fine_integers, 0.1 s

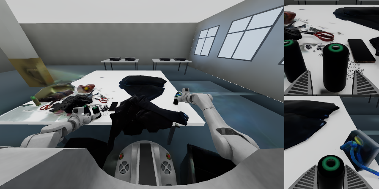R 535 -376 84, 85 0 -53, 0 -100 0, 52. L 292 460 68, 88 3 -47, 3 -100 0, 85. Base. Camera -238 26 576, 87 0 -50, 0 -100 0
53505,-37584,8363,-27453,57,-15251,5187,29173,46050,6787,-26799,-386,-16101,8452,0,0,0

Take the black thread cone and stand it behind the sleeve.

53362,-37581,7860,-27507,62,-15131,8182,30121,45674,5771,-26856,-336,-16088,8582,-9,1,-1
